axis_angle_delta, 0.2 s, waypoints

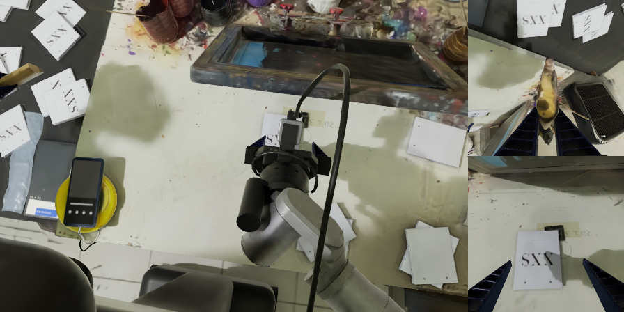R 377 -203 69, 71 1 -71, 1 -100 0, 103. L 385 363 194, 56 -27 -79, 72 62 30, 21. Camera 175 -177 875, 19 10 -98, 16 -98 -7

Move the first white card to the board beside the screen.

right position: 1.1 1.7 -1.8; rotation: 0.51 0.81 0.29 0.7; gripper: 10.3
left position: 0.0 0.0 0.0; rotation: 0.45 -0.12 0.88 0.1; gripper: 0.0
